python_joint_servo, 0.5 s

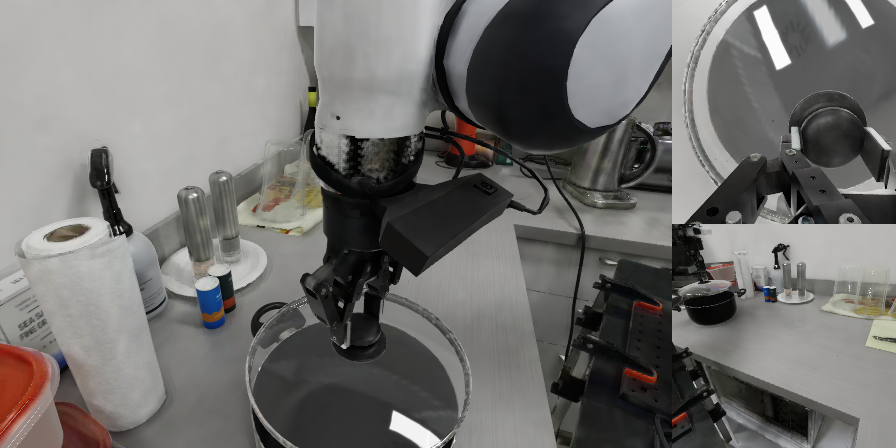R joints 26 19 21 -118 -11 135 60, 413 420 203, 0 0 -100, 12 99 0, 46. Camera 242 673 486, 55 -69 -47, -78 -63 1
arm.servo_j([0.447, 0.326, 0.358, -2.062, -0.197, 2.355, 1.049])
arm.gripper.move(0.046)

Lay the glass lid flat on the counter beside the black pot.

arm.servo_j([0.439, 0.331, 0.363, -2.058, -0.197, 2.354, 1.047])
arm.gripper.move(0.005)
